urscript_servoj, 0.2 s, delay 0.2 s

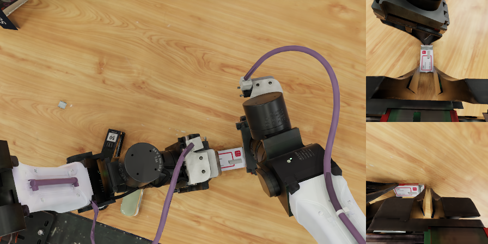R joints 38 98 56 -27 4 9, 265 -111 18, 31 14 -94, 48 -88 2, 8. L joints -55 105 26 57 6 2, 219 -36 19, 44 -81 -38, -88 -48 0, 39. Camera 155 -3 759, 16 6 -99, 32 -95 0
servoj([0.6632, 1.7042, 0.9716, -0.4723, 0.0704, 0.1527]) # right
rq_move(230) # right
servoj([-0.9571, 1.8330, 0.4605, 0.9917, 0.1091, 0.0407]) # left
rq_move(135) # left

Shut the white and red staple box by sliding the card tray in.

servoj([0.6756, 1.7112, 0.9900, -0.4866, 0.0492, 0.1734]) # right
rq_move(143) # right
servoj([-0.9551, 1.8316, 0.4619, 0.9960, 0.1123, 0.0438]) # left
rq_move(146) # left
